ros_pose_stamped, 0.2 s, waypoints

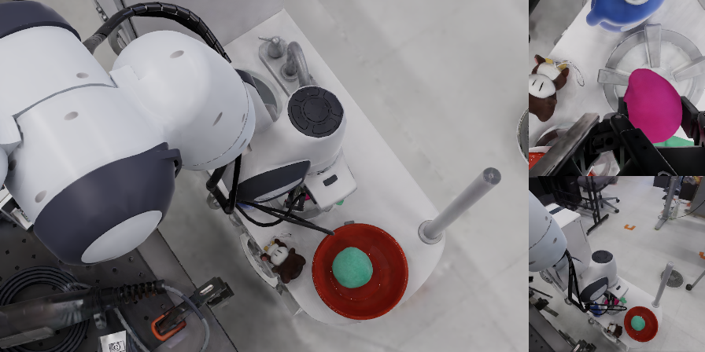R 576 -10 86, -1 -1 -100, 72 69 -1, 48. Camera 373 -220 1232, 13 21 -97, 85 -53 0
pose: {position: {x: 0.5763, y: -0.0105, z: 0.0860}, orientation: {x: -0.392, y: -0.920, z: 0.005, w: 0.003}}
gripper: {position: 0.0479}

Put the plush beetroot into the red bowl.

pose: {position: {x: 0.5761, y: -0.0092, z: 0.0850}, orientation: {x: -0.390, y: -0.921, z: 0.003, w: 0.003}}
gripper: {position: 0.0082}
